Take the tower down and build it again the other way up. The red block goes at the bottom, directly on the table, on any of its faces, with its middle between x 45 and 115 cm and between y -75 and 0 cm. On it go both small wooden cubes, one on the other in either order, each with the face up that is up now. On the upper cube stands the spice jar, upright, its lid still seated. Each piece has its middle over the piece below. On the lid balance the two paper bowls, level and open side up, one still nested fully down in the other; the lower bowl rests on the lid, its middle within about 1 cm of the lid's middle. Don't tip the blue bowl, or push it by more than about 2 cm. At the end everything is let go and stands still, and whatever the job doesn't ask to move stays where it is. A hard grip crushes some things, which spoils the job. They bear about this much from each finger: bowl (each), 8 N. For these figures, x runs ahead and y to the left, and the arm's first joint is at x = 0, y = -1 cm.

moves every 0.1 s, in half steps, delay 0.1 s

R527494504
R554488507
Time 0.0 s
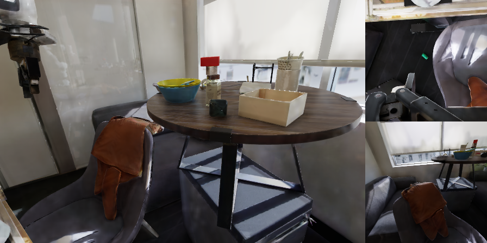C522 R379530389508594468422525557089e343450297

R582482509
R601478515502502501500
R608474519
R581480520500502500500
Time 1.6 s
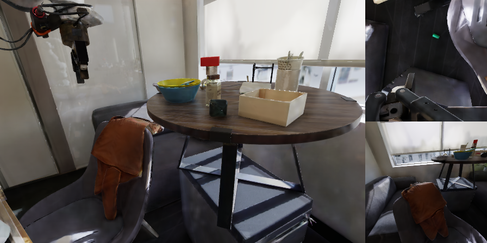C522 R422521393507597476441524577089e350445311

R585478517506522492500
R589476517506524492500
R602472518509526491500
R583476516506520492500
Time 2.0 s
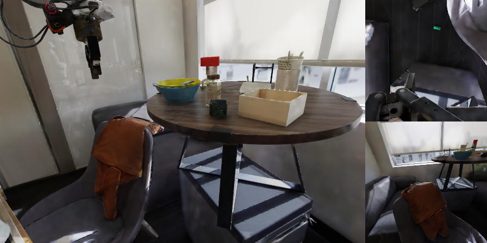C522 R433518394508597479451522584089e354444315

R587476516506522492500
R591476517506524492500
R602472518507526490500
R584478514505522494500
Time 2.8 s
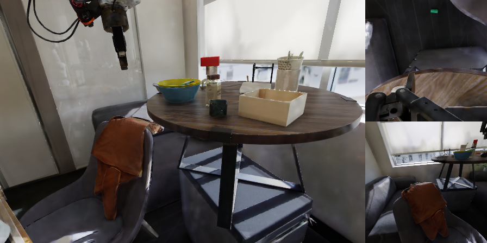C522 R457513397510598485473518595089e364442324

R588476514506522492500
R593476514506524492500
R604472517507526490500
R586478513506522492500
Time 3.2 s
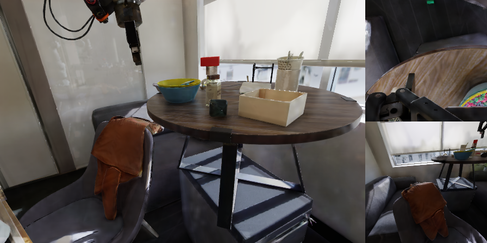C522 R467510398511599487482515597089e369442328

R591478513506522492500
R594476515506524492500
R605472515509526491500
R586478513506520492500
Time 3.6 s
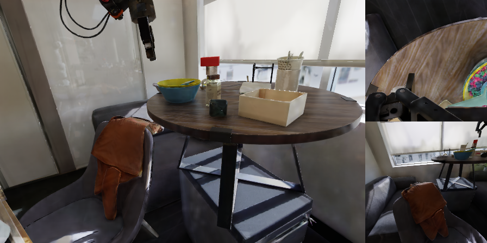C522 R478508400513599489493512599089e376443332

R591478513506522492500
R594478515506524492500
R604474517509528491500
R588478514506522492500
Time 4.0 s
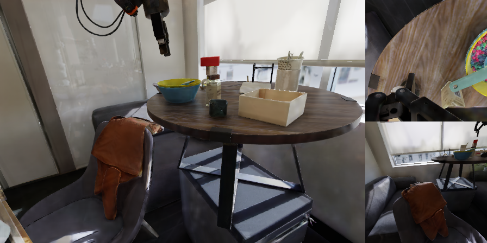C522 R489505401515598491504508600089e382445336

R593480514508522493500
R596478515508524493500
R606476518510526492500
R586480515507520494500
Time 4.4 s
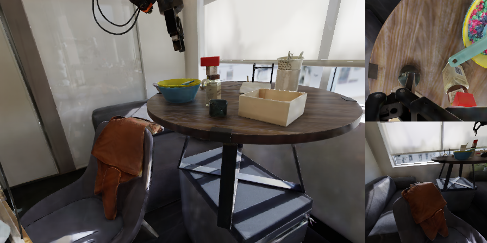C522 R501503402518598493515505599089e390447340

R585484517506516496500
R578486516505512498500
R575484514504510500500
R565486512504510502500
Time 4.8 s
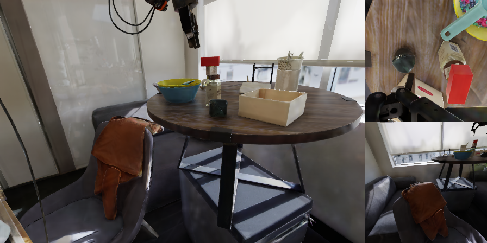C522 R514501403522597494522501598089e398452344

R555486510503508503500
R535490510503506503500
R529492509503504503500
R523496506
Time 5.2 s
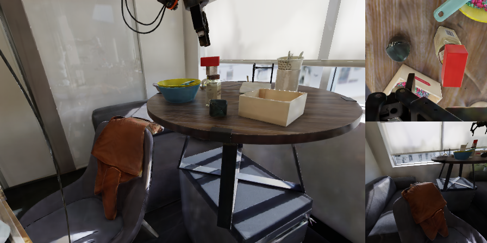C522 R521501404522597494524500597089e404456347

R523496504
R521498503
R522500501
R521500503
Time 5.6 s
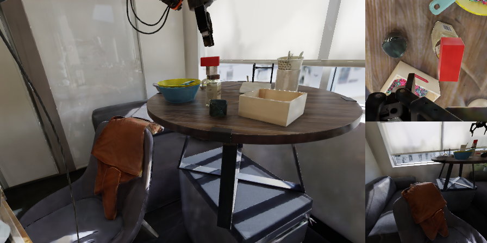C522 R523501405522597494525500597089e407458349

R517498501
R511496501
R506496501
R503494499
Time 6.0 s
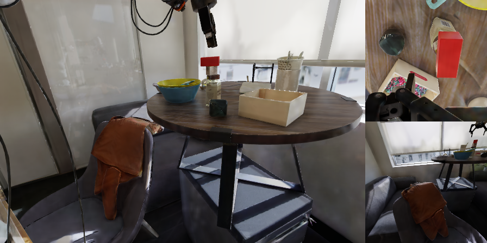C522 R526502405522597494526500597089e409460350

R501494498
R499494497
R501494498
hold
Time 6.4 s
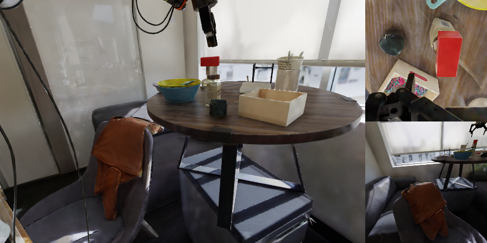C522 R526501405521598495526500597089e410461350

hold
hold
hold
hold
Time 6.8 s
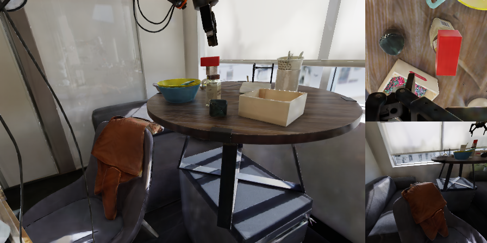C522 R526501405520598495525500597089e411461351

hold
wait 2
R490506502500502500475
R482510505500504500475
R480532506500506500478
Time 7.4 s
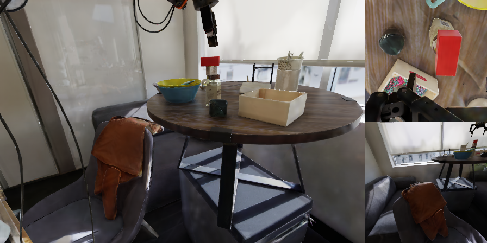C522 R526501405520598495525500597076e411461351

R477550507500510500488
R480552506501508498500
R485546504502506496500
R487532500500506496500
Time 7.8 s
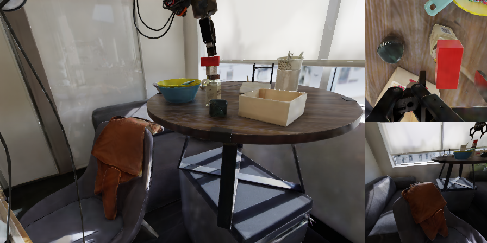C522 R525507406518598494527501596064e411461351

R487520499500504496500
R487508499501504494500
R489502499501504494500
R491500500501504494460
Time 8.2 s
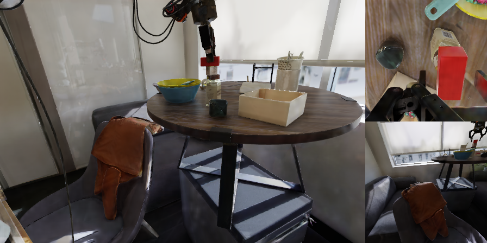C522 R524511406517598493528502596064e410460350

R491498500501504494460
R493500501501504494460
R491504500500502496460
R491508496499502497460
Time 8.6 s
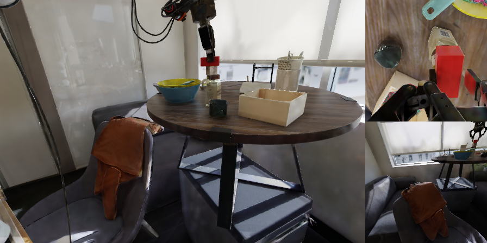C522 R524509407519598495529500596037e409459350

R494512493498500499469
R497514492497500501472
R499514493497500501472
R500514496497500503472
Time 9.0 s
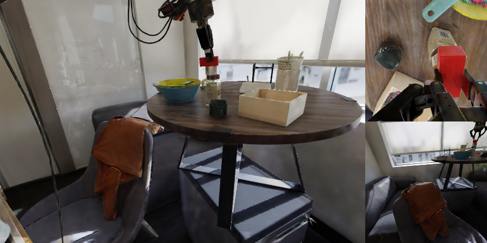C522 R523509406521598495529499596029e407458349

R501514498
R501514498
R501514498
R501514498
R501490498
R501466498
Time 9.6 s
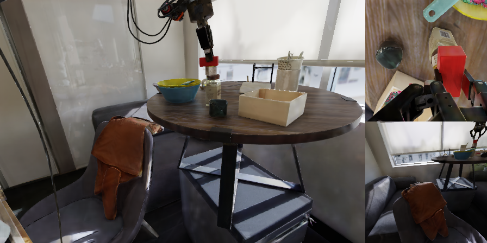C522 R523509406521598495529499596029e406457349

R487446485498484504490
R473428477499468502490
R451436462499454502490
R429454448498448504490
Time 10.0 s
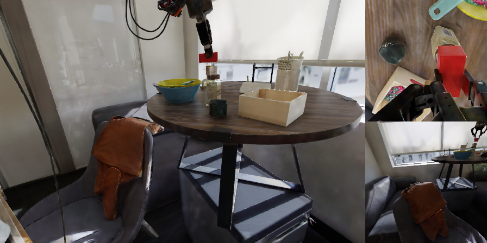C522 R522504405522597495522500598029e405456347

R435474455500460504490
R431498459505458504490
R430516466507452503490
R444518479508460502490
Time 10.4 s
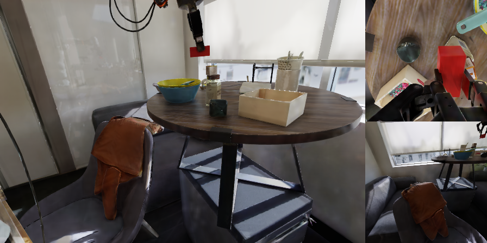C522 R514501397521598496502503600029e396450341

R442528478506458501490
R440536481506454501490
R452528489506462501490
R456536491509458500490
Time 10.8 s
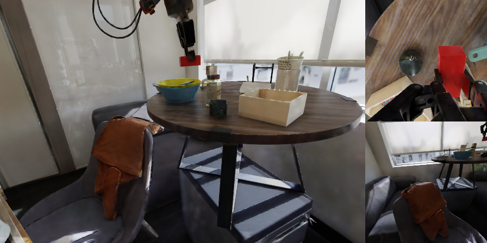C522 R505509391520598500480504598029e386445334

R458544492509454500490
R470532497507462499490
R472542498507460499490
R476548504507454499490
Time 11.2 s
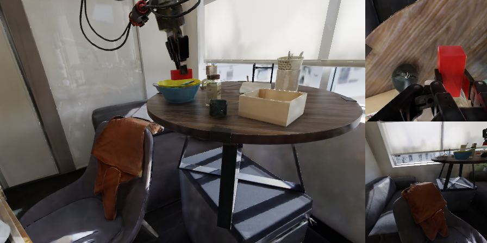C522 R499517389518598504464503593029e381444331

R483534508508462497490
R489542510508460497490
R492544514508456497490
R497532516507464499490
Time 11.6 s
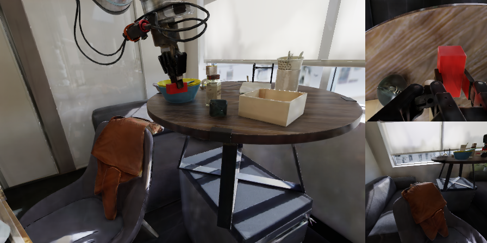C522 R495527388517598508447502585029e379443330

R501532516507464499490
R506526520508466497490
R512524523508468497490
R515518525508474497490
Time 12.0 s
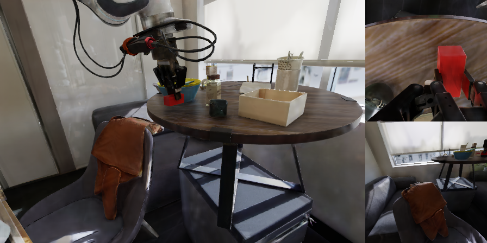C522 R492536388514598511433501574029e379443330

R520512524507482499490
R522508523505488498490
R524504524506492496490
R524500524506494496490
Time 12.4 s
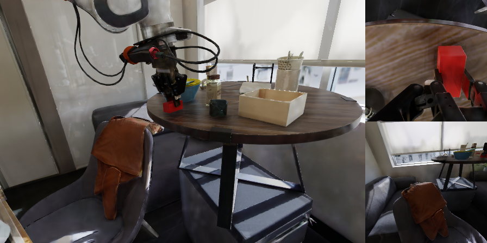C522 R492540388513598512429501570029e379444330

R524498524508496497490
R524498524507496499490
R524496524507496499490
R526496525505496498490
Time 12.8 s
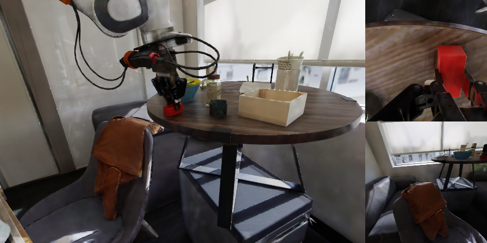C522 R491543388514598512429501570029e380444330

R526496525505496498490
R524496524505496498490
R524496524505496498490
R524496524505496498490
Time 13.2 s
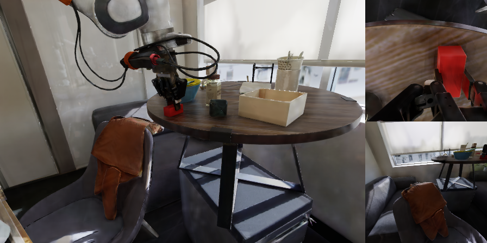C522 R492543388514598512429501570029e380444330

R523496522505496498490
R523496522505496498490
R523496522504496500490
R521496521504496500490
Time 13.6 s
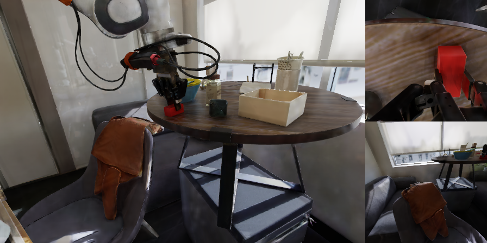C522 R492543389515598513428501570029e380444330

R518496517
R516496514
R513496510
R509496509
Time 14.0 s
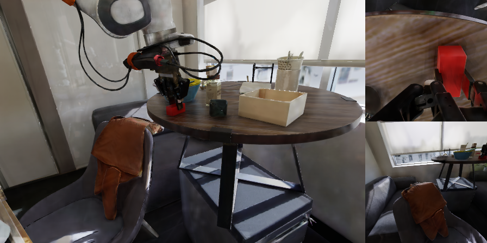C522 R494543390515598515427500569029e382444331

R505496504
R499496502
R498496499
R496496498
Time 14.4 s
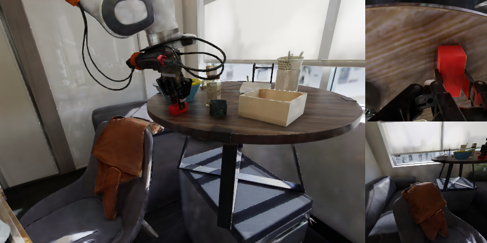C522 R495543391515598515427500568029e383444332

R496496498
R496496498
R496496498
R496496498
R496496498
R496496498
R496496498
R496496498
R495496498
R495496498
R495502498
R496506498
R496512498
R496516498
R496516498
R496516498
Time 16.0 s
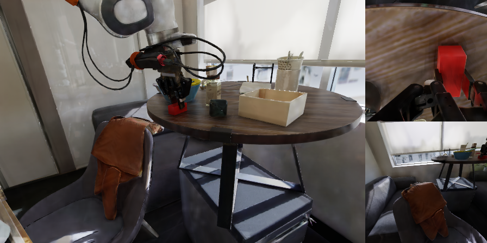C522 R495543391514598515427500568029e383444332

R498514499500500500527
R498514499500500500527
R498514499500500500527
R498514499500500500520
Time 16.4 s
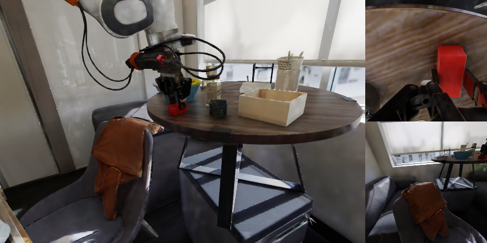C522 R495543391514598515427500568041e383444332

R501512498500500500511
R504508500
R506504501
R508502502
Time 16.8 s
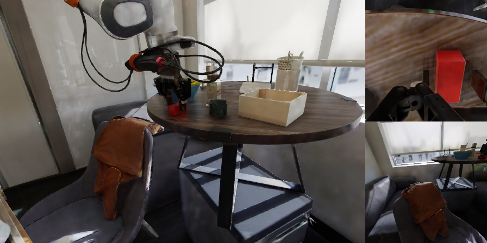C522 R494545391513598515427500568056e383444332

R508500502
R506500501
R504500500
hold
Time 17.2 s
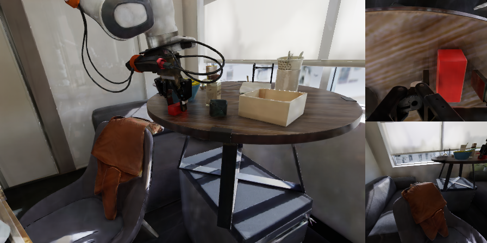C522 R494545391514598515427500568056e383444332

hold
R499476497
R494452493
R504410502499508502506
R507372508498516504506
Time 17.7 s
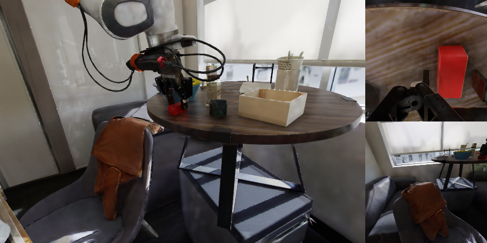C522 R496542392515598516427500568058e383444332

R528354520494528508500
R546350530493538510500
R572368540488544512500
R597390547485548513500
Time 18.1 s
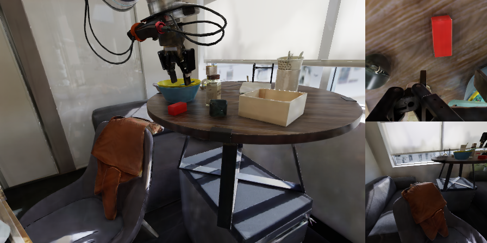C522 R499522395515598516436498576063e383445332

R605426544485542513500
R601458539486536511500
R587478531486530511500
R570482521485526509500
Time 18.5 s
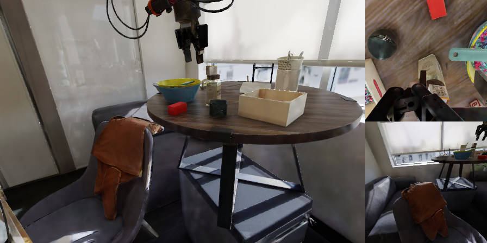C522 R512510403512599511451496587063e397450340

R556480512486522507500
R539480502488516503500
R531484499489514504500
R525490494490512502500
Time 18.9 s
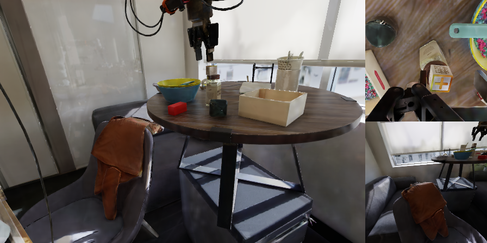C522 R519509406511599509456496590063e406456345

R523494493490512502500
R521498492490512502500
R519498491489512504500
R518498490489512504500
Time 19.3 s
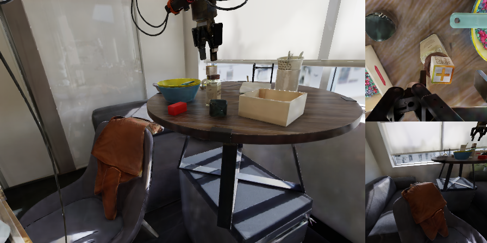C522 R522510408511599509459496591063e409459347

R516496490490512502500
R509496489490510502500
R504494486490508502500
R500492485490508502500
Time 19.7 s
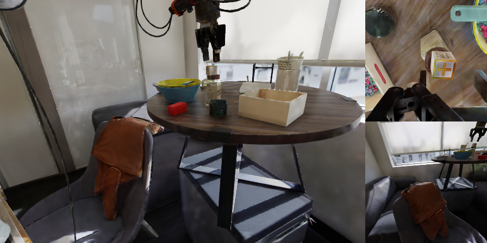C522 R524510409510599508460497592063e412461349

R499490484490508502500
R498490481490508502500
R500492487493506501500
R500496491496504500500
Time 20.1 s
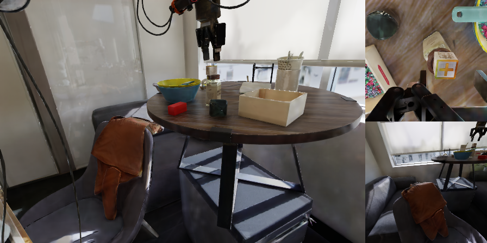C522 R524510407510599506462498593063e413462349

hold
hold
hold
hold
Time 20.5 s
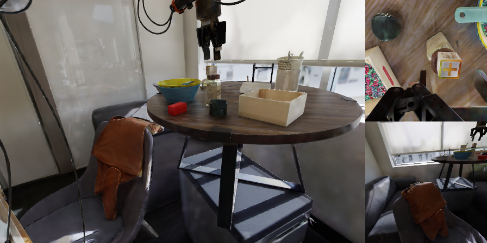C522 R524509406510599504464500593063e413463350

hold
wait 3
R503516503500502500500
R506532507
R506544507
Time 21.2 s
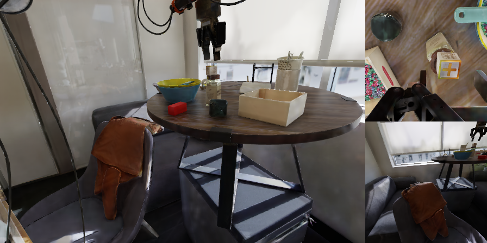C522 R524510407509599504464500593063e413463350

R507550508
R508544506
R507536503
R505524502
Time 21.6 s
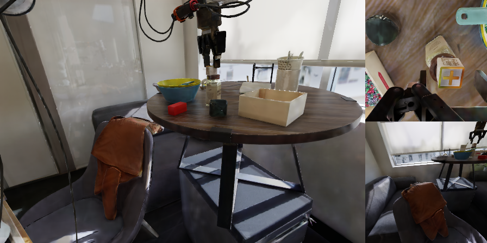C522 R524516407508600503464500593063e414463350

R505514502
R504506502502502496460
R504502502502502495460
R504502502502502495460
